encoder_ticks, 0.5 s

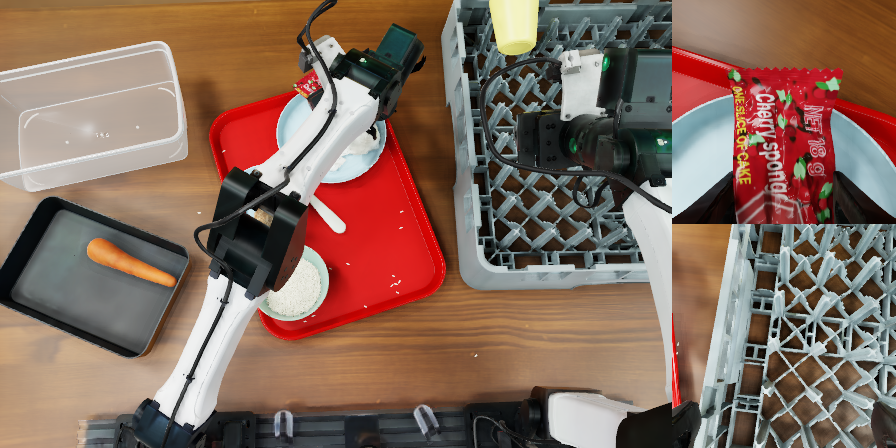R joints -5 83 74 -46 -4 -9, 373 -261 217, 55 5 -83, 10 -100 0, 83. L joints -31 150 136 -63 -34 -62, 515 31 62, 46 37 -81, 57 -82 -5, 46. Camera 40 23 891, 30 0 -95, -3 -100 -1
1996,2995,2885,1519,2003,1949,83,1691,3756,3599,1327,1661,1341,46

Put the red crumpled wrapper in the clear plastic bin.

1996,2995,2885,1519,2003,1949,84,1828,3565,3497,1274,1638,1223,42
